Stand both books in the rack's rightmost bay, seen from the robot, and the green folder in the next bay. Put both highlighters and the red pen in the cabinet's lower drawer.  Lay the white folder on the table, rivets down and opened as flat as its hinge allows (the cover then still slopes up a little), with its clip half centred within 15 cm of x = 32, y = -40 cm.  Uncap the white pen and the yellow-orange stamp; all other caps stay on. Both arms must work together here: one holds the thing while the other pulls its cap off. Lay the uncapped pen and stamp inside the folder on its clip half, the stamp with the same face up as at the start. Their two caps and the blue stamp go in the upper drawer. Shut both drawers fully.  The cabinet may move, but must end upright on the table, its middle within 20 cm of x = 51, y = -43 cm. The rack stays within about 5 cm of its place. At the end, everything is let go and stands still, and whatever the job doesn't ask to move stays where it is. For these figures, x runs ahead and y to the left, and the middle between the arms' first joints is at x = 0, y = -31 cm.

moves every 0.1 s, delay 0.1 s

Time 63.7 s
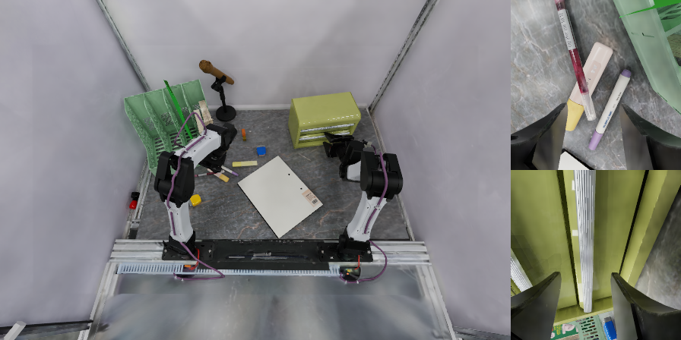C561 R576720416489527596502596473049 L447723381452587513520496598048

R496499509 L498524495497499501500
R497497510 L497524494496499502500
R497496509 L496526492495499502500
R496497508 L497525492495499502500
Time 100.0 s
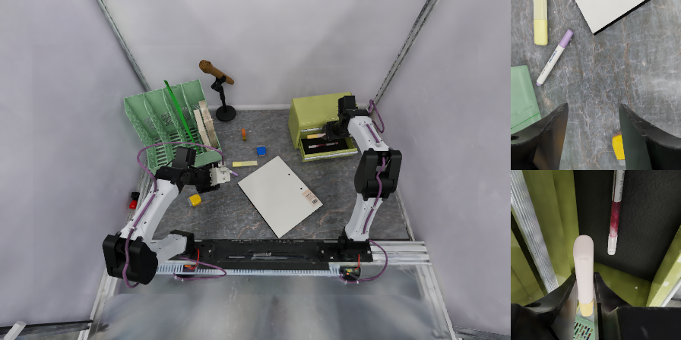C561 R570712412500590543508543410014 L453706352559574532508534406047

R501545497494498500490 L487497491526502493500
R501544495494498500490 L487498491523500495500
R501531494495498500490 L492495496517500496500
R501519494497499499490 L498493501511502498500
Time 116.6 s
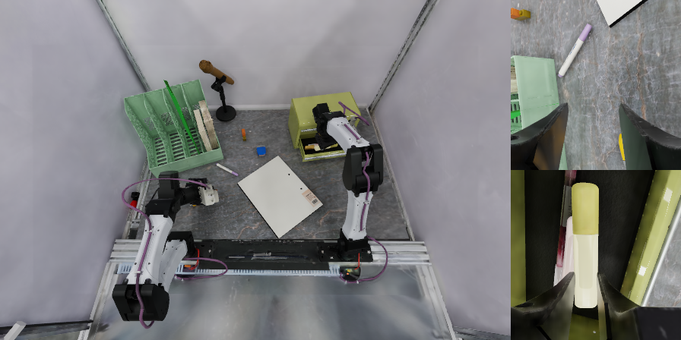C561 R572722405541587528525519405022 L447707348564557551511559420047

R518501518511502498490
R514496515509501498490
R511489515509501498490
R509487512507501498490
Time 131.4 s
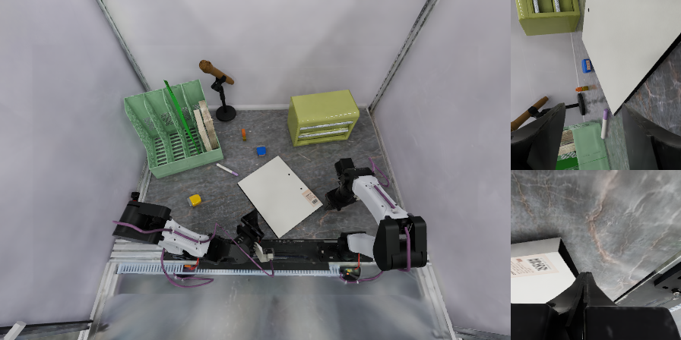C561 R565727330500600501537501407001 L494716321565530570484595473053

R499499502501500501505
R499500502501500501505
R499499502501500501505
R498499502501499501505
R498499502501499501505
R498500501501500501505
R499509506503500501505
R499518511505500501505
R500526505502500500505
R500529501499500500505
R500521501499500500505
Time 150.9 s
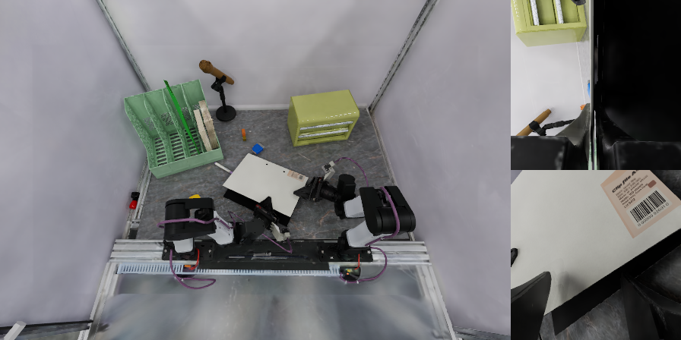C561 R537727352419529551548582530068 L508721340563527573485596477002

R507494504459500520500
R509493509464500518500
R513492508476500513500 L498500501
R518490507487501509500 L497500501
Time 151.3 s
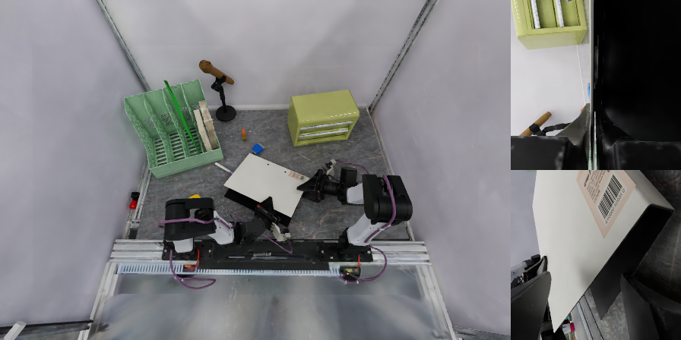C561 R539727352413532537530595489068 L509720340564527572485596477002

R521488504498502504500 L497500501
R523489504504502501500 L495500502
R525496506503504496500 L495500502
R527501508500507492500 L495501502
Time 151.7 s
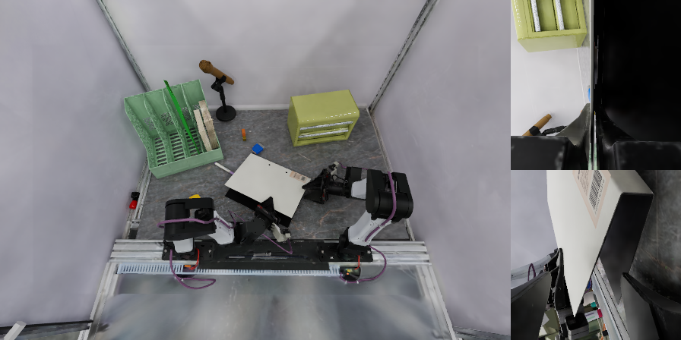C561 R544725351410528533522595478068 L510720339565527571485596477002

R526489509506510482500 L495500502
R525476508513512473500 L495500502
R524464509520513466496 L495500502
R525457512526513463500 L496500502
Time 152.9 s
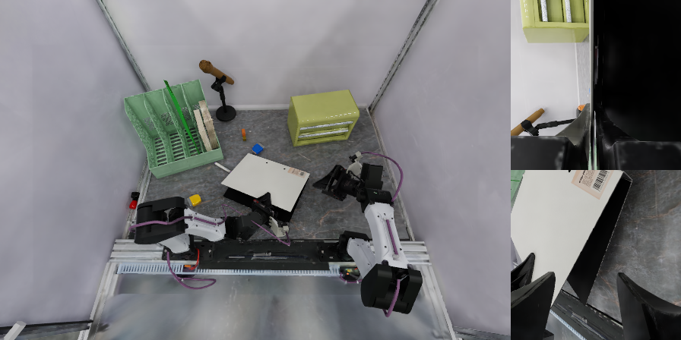C561 R554704345444558559565575489060 L508709341566528570495594467002

R511474526518504493500 L505461502479502490498
R511472527519503494500 L505458502476503488498
R509472526519502494500 L507452502472503484498
R507475523517502496500 L507447503469503481498
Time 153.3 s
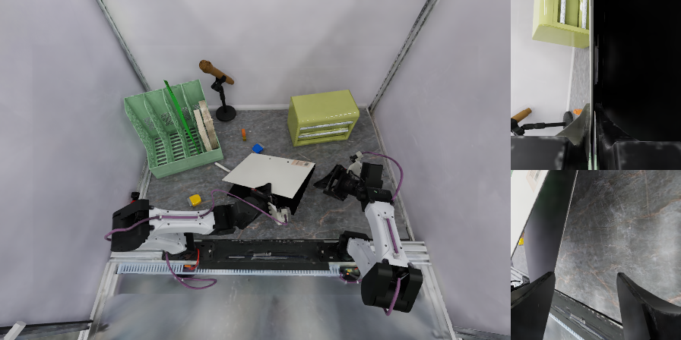C561 R555704346447559560567573488060 L508692343570528566511587452002

R505482519514501497500 L508443504465503477498
R504488515511501498500 L508442505462503474498
R503492512508500499500 L507448506460503472498
R501494508506500499500 L507454505458504472498
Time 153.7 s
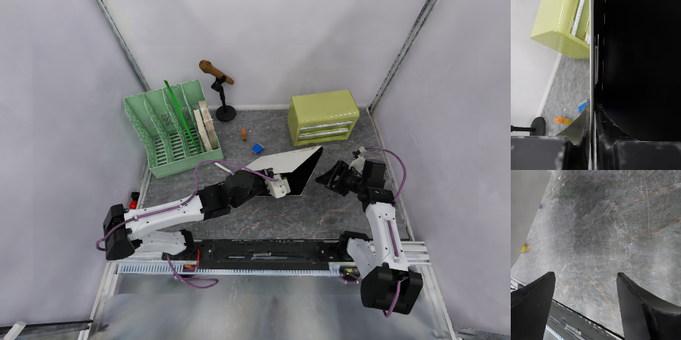C561 R556700350449555566569572494060 L509671349575527560533564431002

R500497505503500500500 L509465504458505472498
R500499502 L512474504457506473498
L515488505456507474498
L515495506455507474498
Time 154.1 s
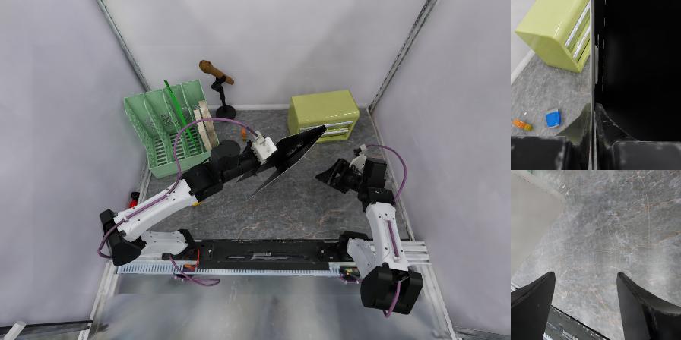C561 R556698352450552569570571498060 L508658355580524554549525417002

R499502498 L514501507456507474498
R499502498 L514501508457507474498
R499502498 L514505509459507473498
R499502498 L515508511460507472498
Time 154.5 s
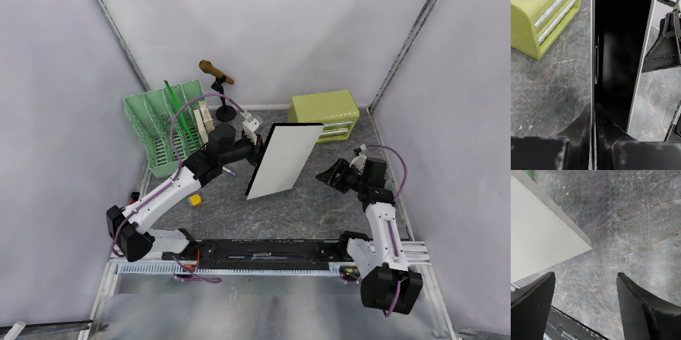C561 R556698352450552569570571498060 L509662360584527546552478418002

R499502499 L514523512461506473498
R499502499 L512542513460507475498
R506505502499503496500 L511562512458507479498
R513508505500506492500 L509569512459507481498
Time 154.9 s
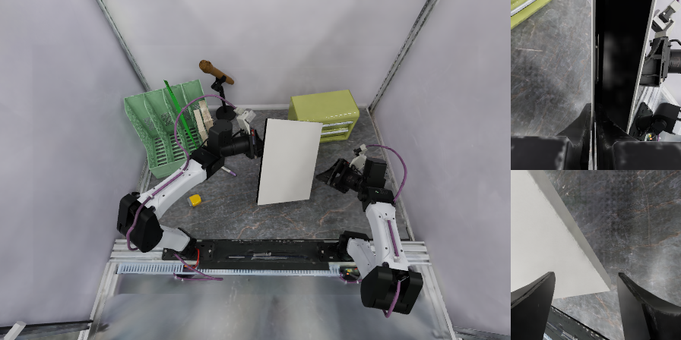C561 R556698352450552569570571498060 L510671367589523539545439435002

R500509496507500483500 L507569510462506483498
R484509486513492475500 L506566508465505484498
R470508477519484470500 L505559505469505485498
R469507476522481468500 L505554504471505486498
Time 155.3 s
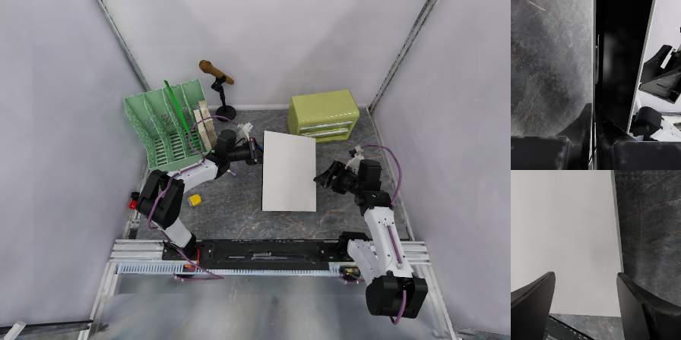C561 R553700349453554570579561506060 L510697373591528532538414466002

R477509480522484469500 L503553503475505488498
R481510484522485470500 L502554503477505490498
R483510487523486470500 L500548497482505493498
R483507489524487471500 L499540493486505495498
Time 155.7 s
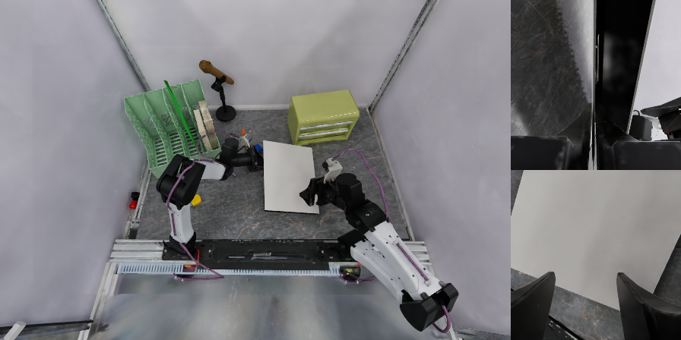C561 R539701338447552567585534541060 L511717377592528527532406490002

R482503491527487472500 L500520491493506496498
R482502492528488473500 L500511490497506497498
R481503492529489472500 L499508490498506498498
R479502491530490472500 L499508490498505498498
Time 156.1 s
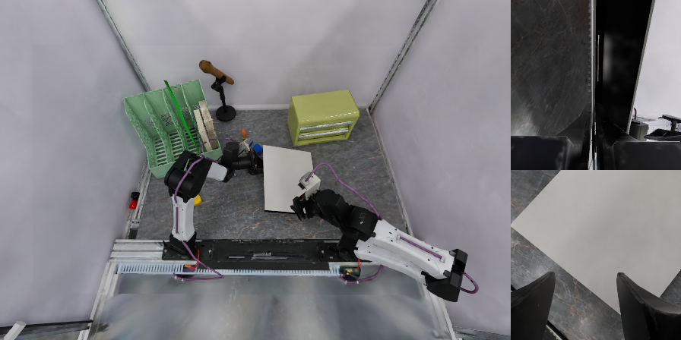C561 R529703330443551564575502566060 L511722377593527525529404496002

R477500490533491472500 L499509490497505499498
R476496489535493474500 L499510489497505499498
R475491490537496476500 L499509489496505499498
R474487491538498479500 L498507491497504499498
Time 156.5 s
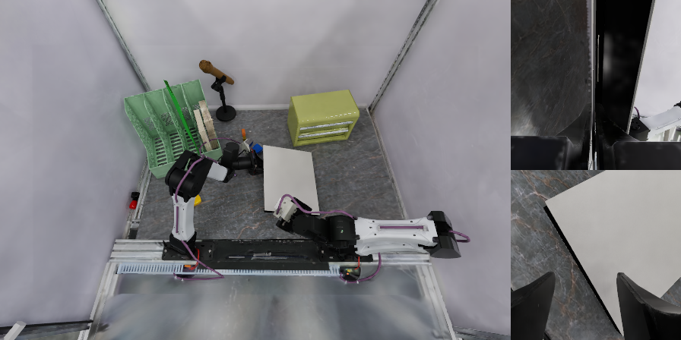C561 R520708321445552566554462575060 L511723376594526524528404496002

R476482495537501482500 L499504494498503500498
R478481497536503485500 L499502498
R483479501534505488500
R485480502533507489500
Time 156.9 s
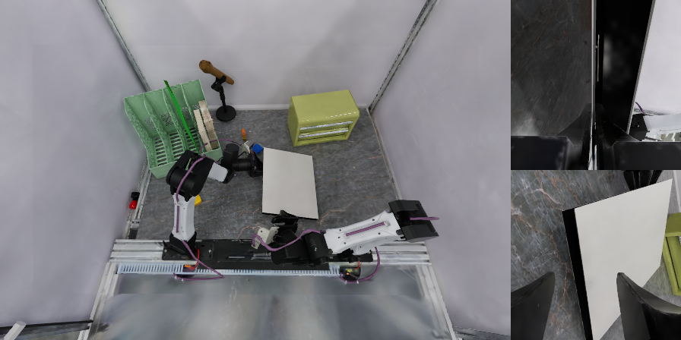C561 R511711316452543576533428561060 L511724375594526520527404496002

R486482503529508491500
R485482502527508494500
R490494502523507494500
R496507502520506493500
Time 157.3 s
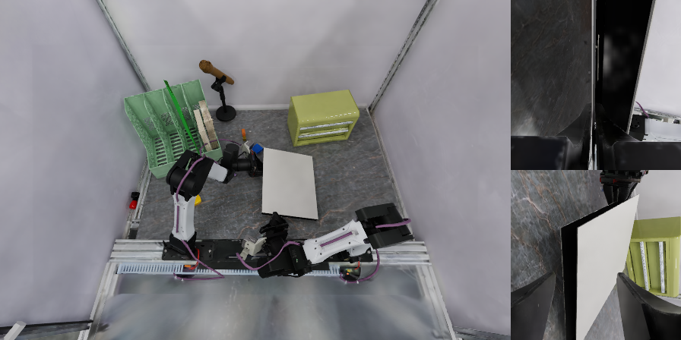C561 R506711316459530586523412542060 L511724374595526520527404496002

R500505502515505495500
R502497502511504498500
R504488501508503502500
R505487501507503503500
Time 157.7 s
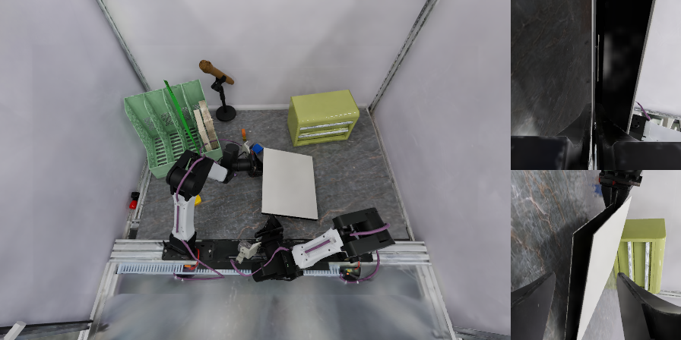C561 R504716316462524589517407533060 L511724374595526520527404496002

R506488501507503502500
R506489501506503501500
R506491501505502500500
R505493502504502500500
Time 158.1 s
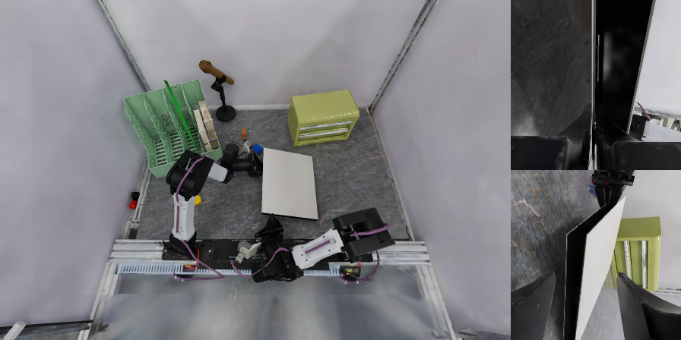C561 R504714316463521590519406530060 L511724374595526520527404496002

R504495501503501499500
R503497501
R502499500
hold
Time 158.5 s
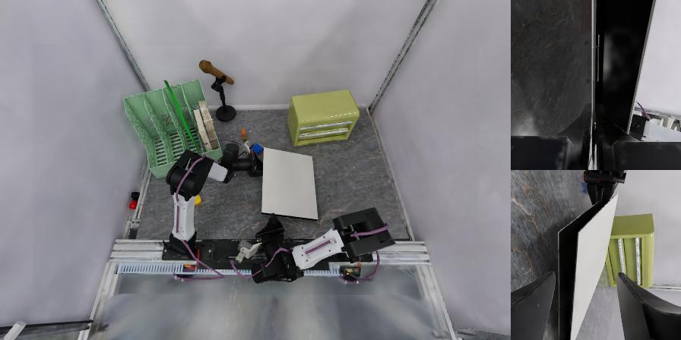C561 R505713317464518592520405526060 L511724374595526520527404496002

hold
hold
hold
hold
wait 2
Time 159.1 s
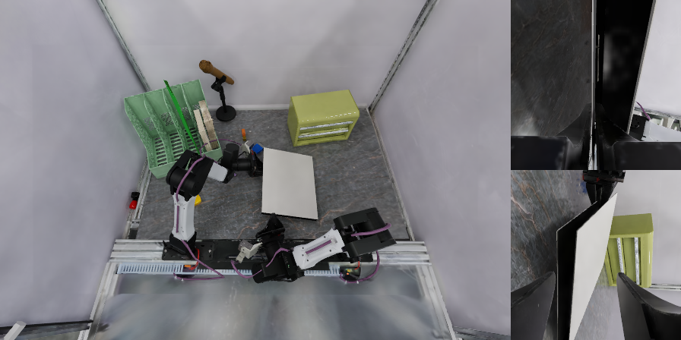C561 R505712317464518592519405526060 L511724374595526520527404496002

R497500502499499501500
R493499504
R494499507
R494499510498500503500
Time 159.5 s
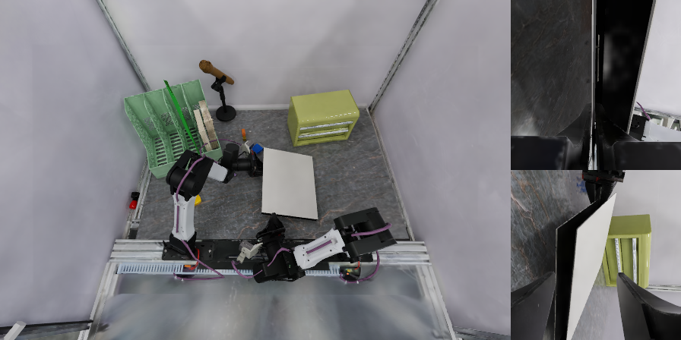C561 R505712317464517591517405525060 L511724374595526520527404496002

R492499507497499504500
R487497504497498506500
R486497507496497506500
R488499512496497505500
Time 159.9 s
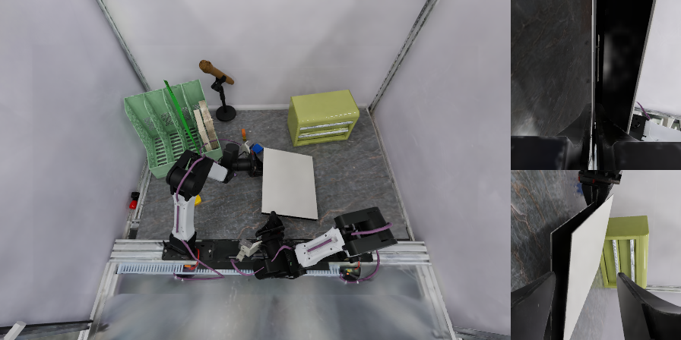C561 R505712318463517592517405524060 L511724374595526520527404496002

R493502520496497503500
R494504523496497502500
R499503525495499503500
R503500526493500504500
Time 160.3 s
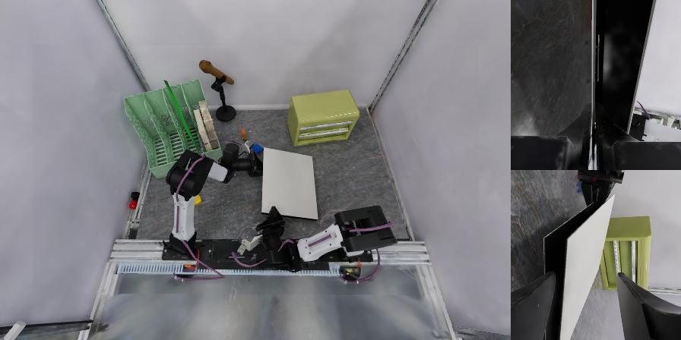C561 R506713324464518592515404525060 L511724374595526520527404496002

R503492519491500508500
R503486512489500511500
R504483505488500512500
R506484504487501512500
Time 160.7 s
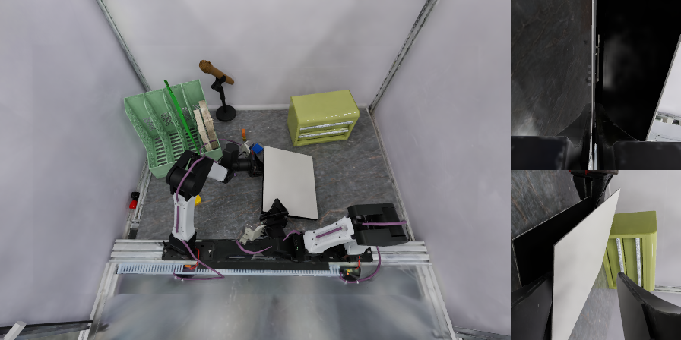C561 R509710330465522591521407531060 L511724375595526520527404497002

R507484505487503512500
R507484505486504511500
R508484505485505511500
R509484505485505511500
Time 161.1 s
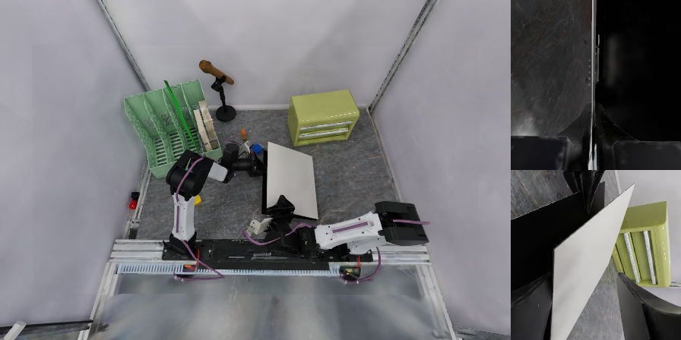C561 R513704331465527590532414539060 L511724375595526520527404497002

R512484504484506511500
R513485504483506511500
R515485503482507512500
R516485503480508512500
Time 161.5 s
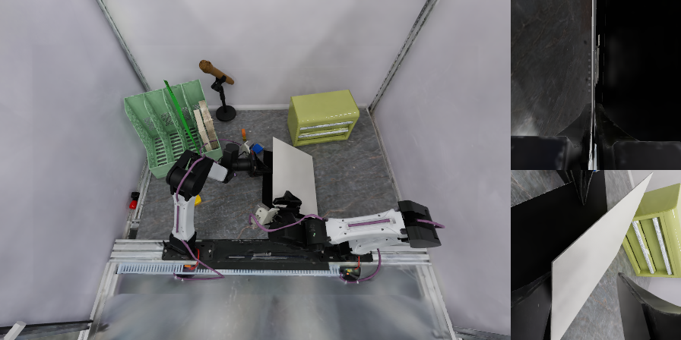C561 R517698332467535588543423547060 L511724375595526520527404497002

R519484502479510513500
R522484502477511513500
R526484502476514514500
R529483501474516516500
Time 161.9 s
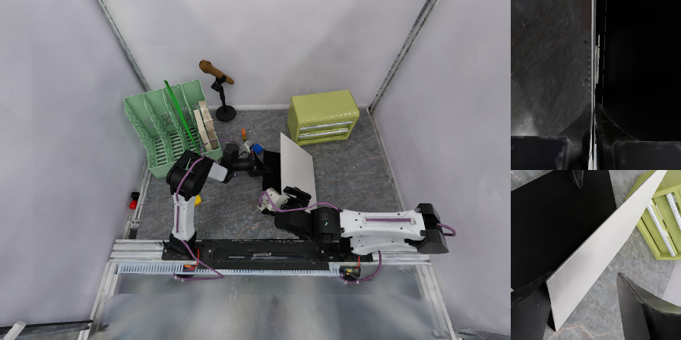C561 R524692333471547583556438555060 L511724375595526520527404497002

R533481502474518517500
R535481502473520518500
R535483502474520518500
R533486500476519518500
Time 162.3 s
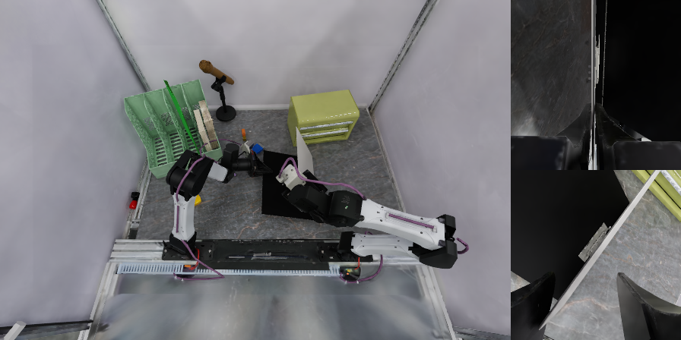C561 R536685336479560577576460552060 L511724375594526520527404497002

R529491499478516516500
R525493498480514516500
R521494499482513515500
R518494500484512515500
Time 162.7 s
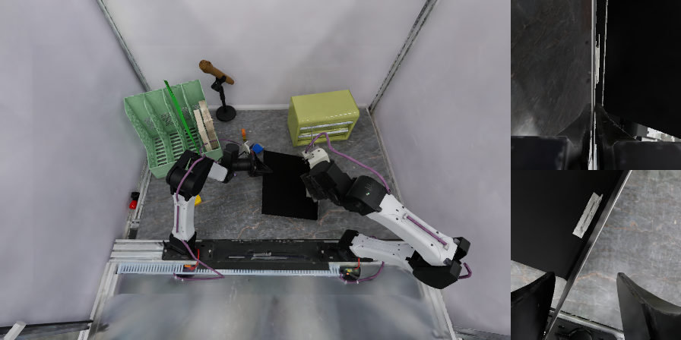C561 R550682338487572569590480538060 L511724375594526520527404497002

R517494502486510514500
R516495503487508513500
R517496503488506511500
R517498503488503509500
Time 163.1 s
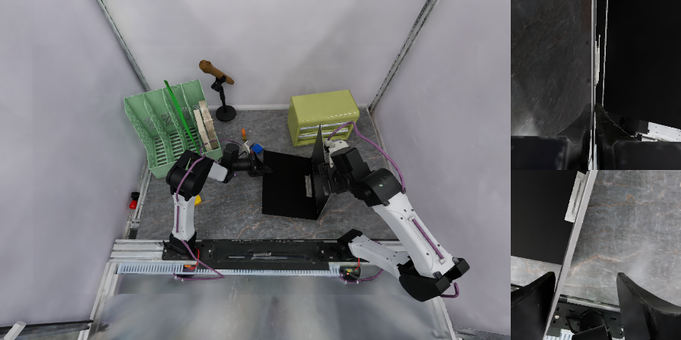C561 R560681339492579561597493522060 L511724375594526520527404497002

R519499505488501506500
R522500506488500504500
R527501509488499503500
R532503512488499502500
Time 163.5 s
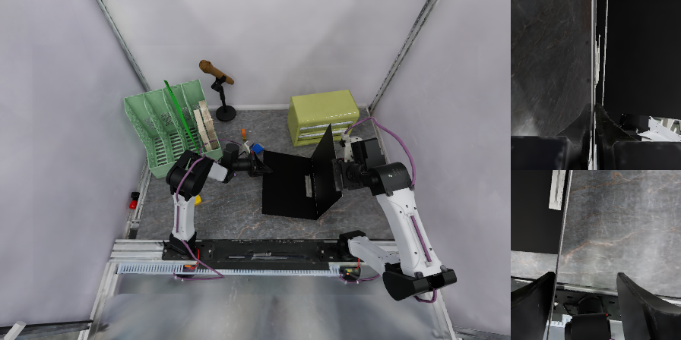C561 R570682339495585552599498512060 L511724375594526520527404497002

R540509516487500501500
R545515520487501500500
R551526523488501500500
R555535526489502501500
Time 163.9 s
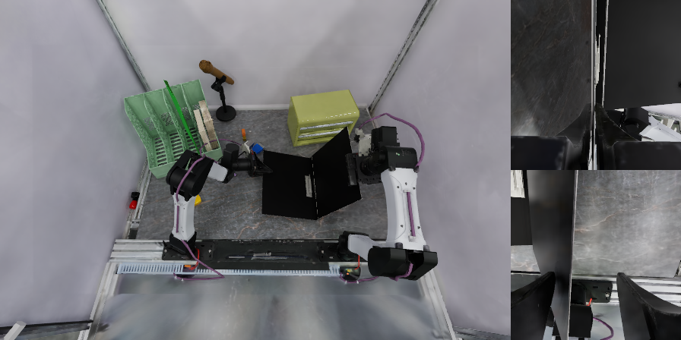C561 R585687341501593536600497503060 L511724375594526520527404497002

R554545527492502501500
R553553528495501502500
R544558525499500502500
R539558524502499501500
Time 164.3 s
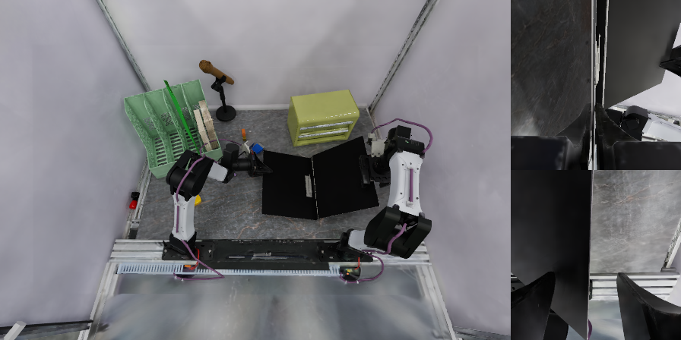C561 R602701344503598520600498496060 L511724375594526520527404497002

R530556523505498500500
R525554523507498500500
R518555515505499502500 L498505498498500502514
R514556507502500504500 L497511497496499504513
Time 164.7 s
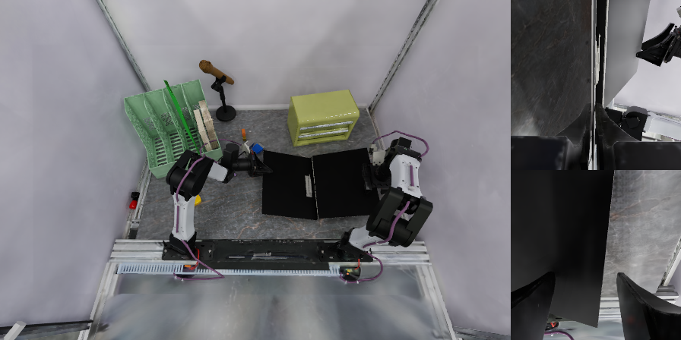C561 R610718344503599516600498496060 L511724375594526520528404497002

R509539507502500504500 L496515497494498508520
R506522511504499503500 L496516498494498510510
R504507515506499502500 L498511500495499510516
R503504514506499502500 L501502504498500509510
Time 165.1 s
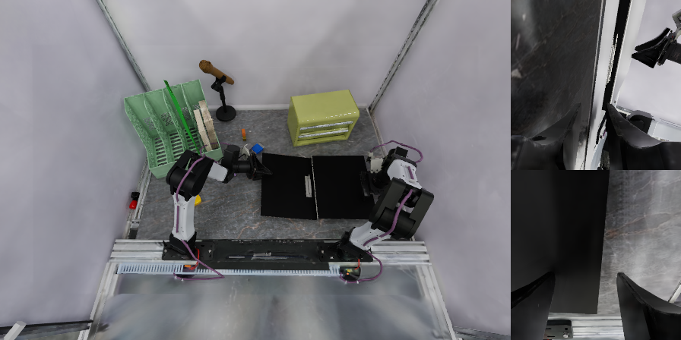C561 R612729343502599513600499496060 L509730373591536519536407507024

R502504511505500503500 L503494505502502505507
R501504511505500503500 L504492502504503502500
R501504511505500503500 L490490497504503501500
R501504510504500502500 L477489494504502501500
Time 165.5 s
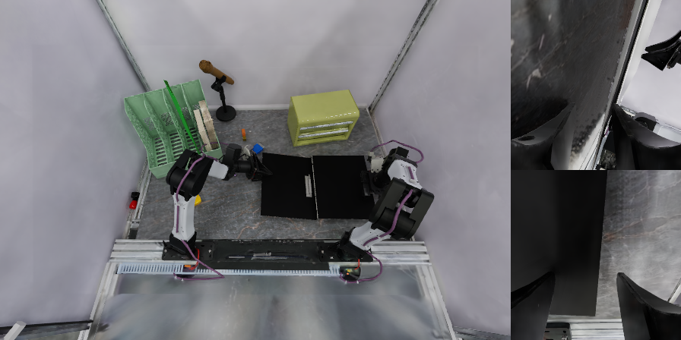C561 R612729343501599515600499496060 L509732373589542517541409509033

R498503505501500503500 L465490491501501501500
R496501497498500503500 L456493489499499502500
R495491492496501502500 L461484491
R495482490496501500500 L470475492
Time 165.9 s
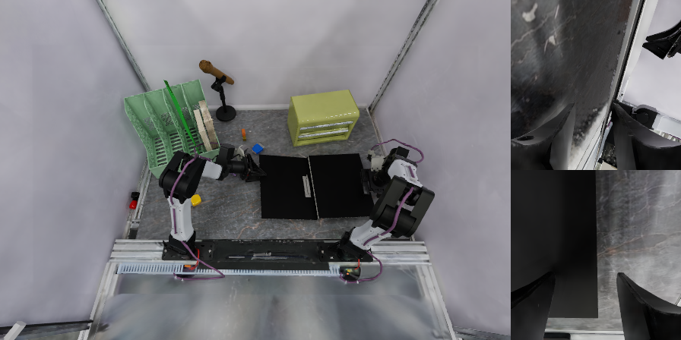C561 R612731347498598519600503497060 L500730371589543517542410509034

R495474490495501500500 L480464495502500500500
R494468490496501500500 L487453499506501498500
R496463493498501499500 L493460500507502496500
R496461494499501498500 L497470501507502496500
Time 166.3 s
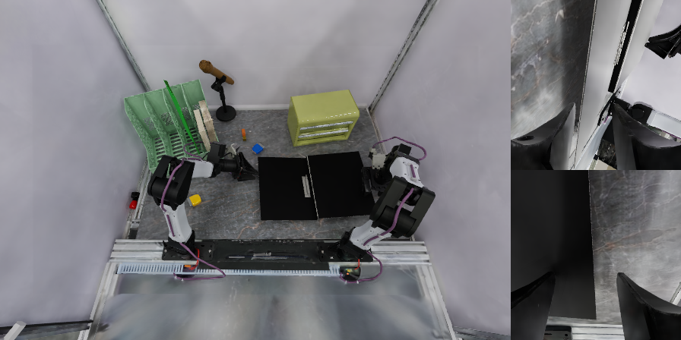C561 R612726347498598519600503497060 L493724371587546519544411512034

R495469493 L500480501505503496500
R494479491 L502482501505503496500
R493487489496501499500 L502482502506503496500
R493490489496501499500 L502481503506503496500
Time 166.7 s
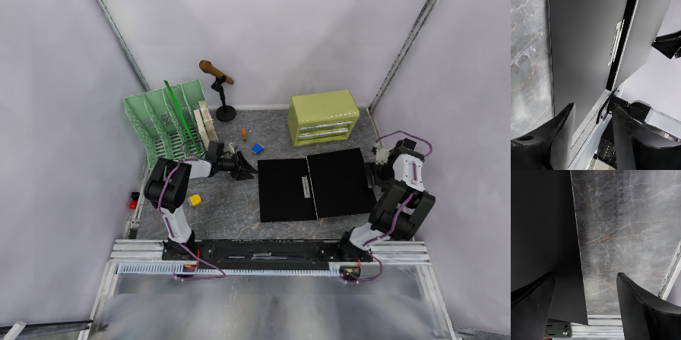C561 R613720349499598521600502497060 L492722370587546519545411512034

R494490490497501499500 L502481503506503496500
R495490490497501499500 L502483504505502496500
R496490491497501499500 L502487504504501497500
R498493493 L501494503
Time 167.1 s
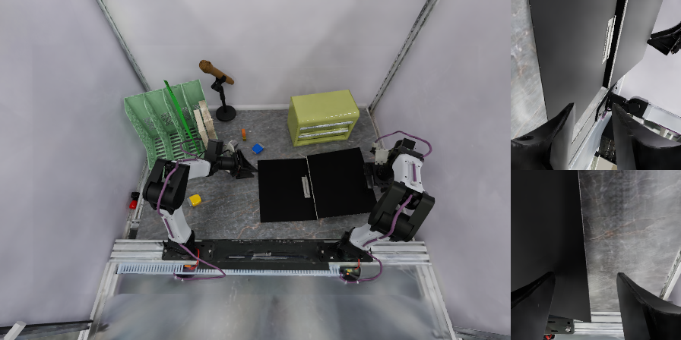C561 R612719347499598520600502497060 L492719370588543518542410508034

R499496496 L501498502
R500499498 L501499502
L501500502
hold
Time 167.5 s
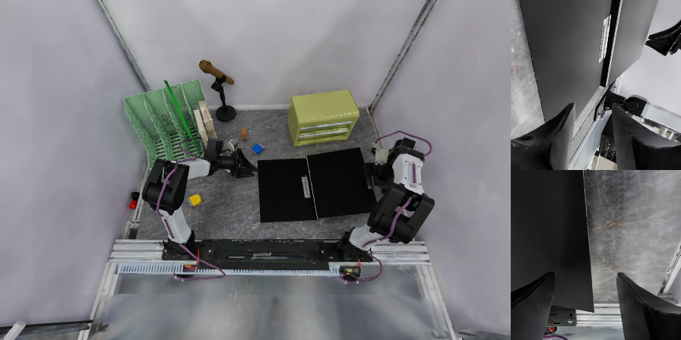C561 R611718346499598518600501496060 L493717371589542518541409507034

hold
hold
hold
hold
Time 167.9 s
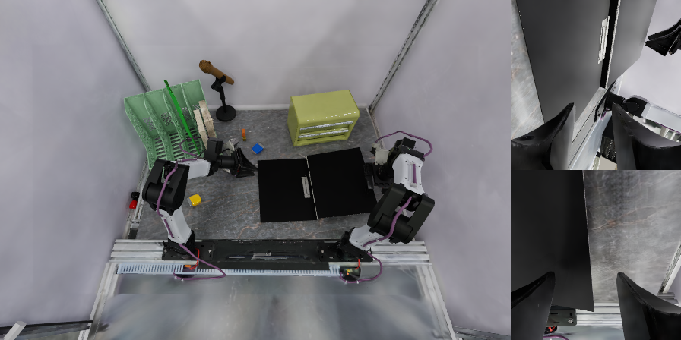C561 R611718346500598518600501496060 L493717371589541519541409506034

L491510501513508508500
L483518502527516516500
R497501495498502502500 L477520506536521521500
R493501490496503503500 L474522507537522524500
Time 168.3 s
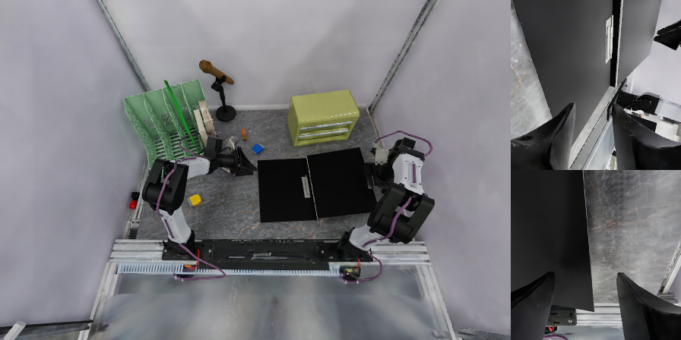C561 R611718346500598518600501496060 L491717372588543518545412490034

R498482508504510501500 L472523506535523525500
R503462527513516497500 L471522505533524526500
R495457551524523497500 L469520504531526528500
R483463564532528499500 L467520503530527529500
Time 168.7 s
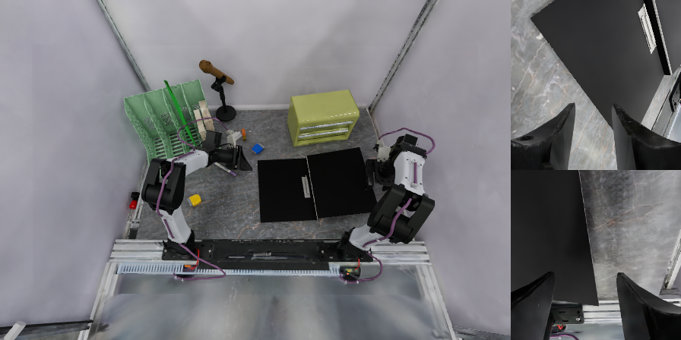C561 R611712349502597523599501488060 L486720377583553519554433450034

R470475568535529507507 L466519501527529530504
R467480574537529513507 L465520499524530532500
R467482574538527520509 L465518498521532532500
R466480576540525526500 L466519496519533533500
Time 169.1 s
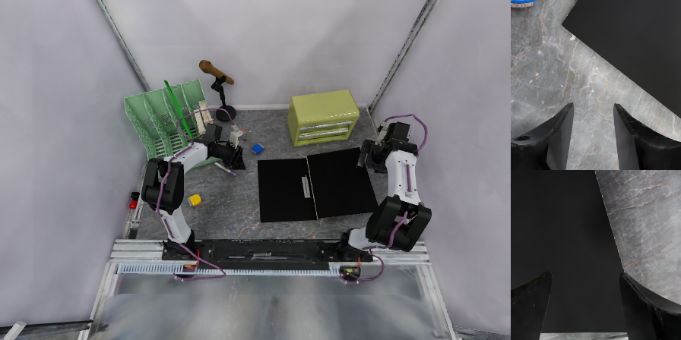C561 R602703368508586550594510467067 L478721381573566518550467420037

R466474573541521530506 L466520494515535534500
R466468570542517533500 L467523490512536534500
R467463564541513535505 L470523489508538534500
R467462558540510536500 L471523488506538533500
